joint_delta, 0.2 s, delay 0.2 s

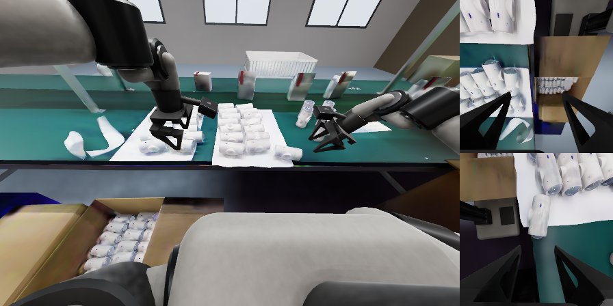R joints 42 92 86 -136 46 37 -86, 399 -241 90, 11 46 -88, 99 -12 6, 58. L joints -104 79 -82 -133 16 44 -79, 355 200 153, 3 1 -100, -100 1 -3, 89. Torso joints 400. Base. Camera 62 61 390, 69 -1 -72, 0 -100 2

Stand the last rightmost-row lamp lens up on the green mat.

R500497471523580560535499 B500500500
